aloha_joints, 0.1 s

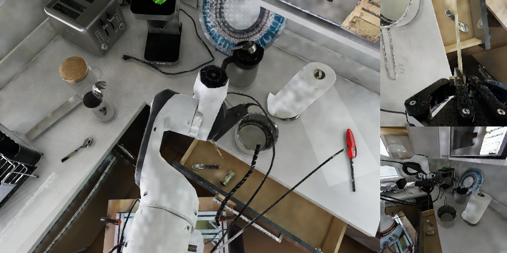R joints -13 -28 -6 -137 -1 112 -60, 390 -133 201, 2 3 -100, -66 75 1, 6. Camera 85 -85 1015, 34 0 -94, -1 -100 0
[-0.219, -0.487, -0.113, -2.398, -0.013, 1.947, -1.049, 0.07]

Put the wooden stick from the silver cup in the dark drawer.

[-0.289, -0.597, -0.226, -2.558, -0.090, 2.025, -1.206, 0.01]
